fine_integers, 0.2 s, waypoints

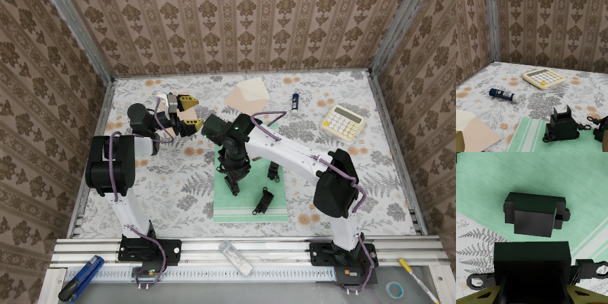R 219 38 143, 2 12 -99, -81 -58 -9, 31. L 400 154 205, 26 -97 5, -97 -25 3, 77. Camera -146 -2 943, 47 6 -88, 3 -100 -5
21920,3812,14287,-26909,13824,481,3105,40020,15366,20531,13647,-10191,14034,7713

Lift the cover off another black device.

27006,4676,18236,-23718,8743,919,0,40006,15414,20511,13570,-10169,13984,7761
